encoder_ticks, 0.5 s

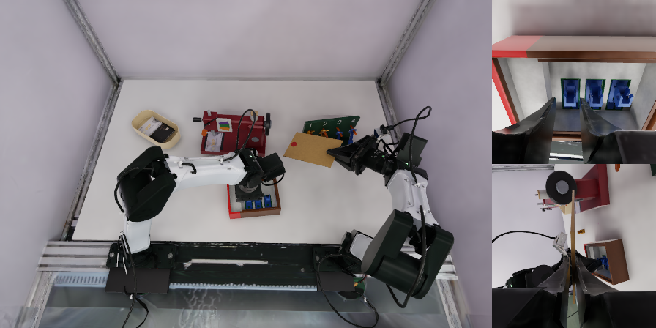R joints -26 67 37 -19 -65 39, 269 -262 189, 66 68 -33, -15 -30 -94, 3. L joints -62 112 79 -52 -16 -67, 184 -9 47, 29 7 -95, 11 -99 -4, 25. Camera -147 -22 874, 48 2 -88, 2 -100 -1
1747,2813,2465,1836,1310,2489,3,1337,3324,2942,1460,1861,1282,25

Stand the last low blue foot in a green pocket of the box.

1747,2813,2465,1836,1310,2489,0,1336,3292,2979,1411,1861,1282,24
